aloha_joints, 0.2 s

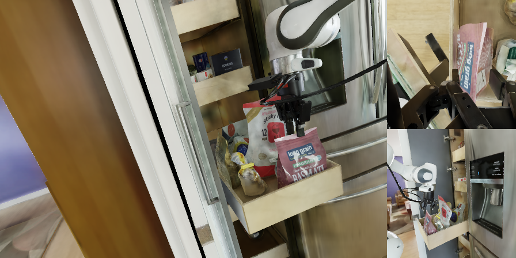R joints -1 -30 5 -143 15 110 119, 374 79 157, -6 20 -98, 85 -51 -16, 39. Camera 87 691 447, 74 -61 -29, -68 -68 -28
[-0.012, -0.524, 0.087, -2.493, 0.262, 1.923, 2.077, 0.47]

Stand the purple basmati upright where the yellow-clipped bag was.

[0.000, -0.486, 0.099, -2.544, 0.269, 2.030, 2.057, 0.46]
